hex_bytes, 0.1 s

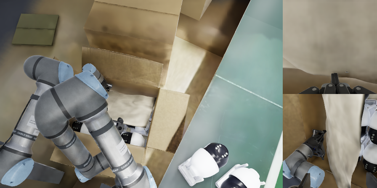R -212 1205 409, -21 78 60, -19 56 -80, 88. L -241 1543 719, 26 96 0, -94 26 22, 1. Camera 1126, 0 91 41, 100 0 0

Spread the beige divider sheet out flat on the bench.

82C84084B80080080000081A80580A7FD80F7FCFF2
